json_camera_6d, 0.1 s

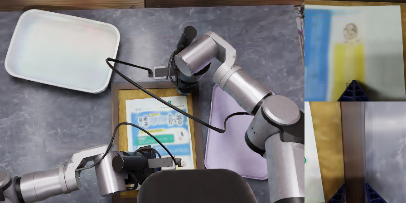R 92 -61 1142, -18 24 95, -4 -97 24, 25. L 29 210 1077, 53 15 83, 10 97 -23, 0. Camera 1123, 0 -24 -97
{"right": {"position": [0.092, -0.061, 1.142], "rotation": [-0.983, -0.008, -0.186, -0.037, -0.971, 0.238], "gripper": 0.025}, "left": {"position": [0.029, 0.210, 1.077], "rotation": [0.841, -0.210, -0.499, 0.102, 0.967, -0.235], "gripper": 0.000}}

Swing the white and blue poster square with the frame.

{"right": {"position": [0.092, -0.061, 1.142], "rotation": [-0.983, -0.007, -0.185, -0.038, -0.971, 0.238], "gripper": 0.000}, "left": {"position": [0.024, 0.209, 1.077], "rotation": [0.842, -0.190, -0.505, 0.077, 0.969, -0.236], "gripper": 0.000}}
